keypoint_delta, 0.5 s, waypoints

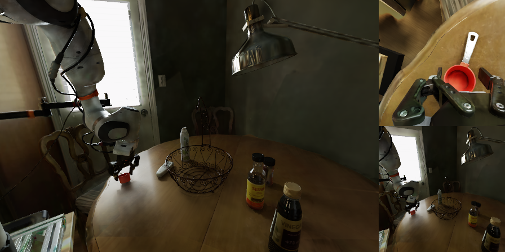R -338 424 639, -27 96 7, 61 11 78, 70. Camera 450, -1 28 96, 100 4 0

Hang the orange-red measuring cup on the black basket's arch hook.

R502501499521503521481497471
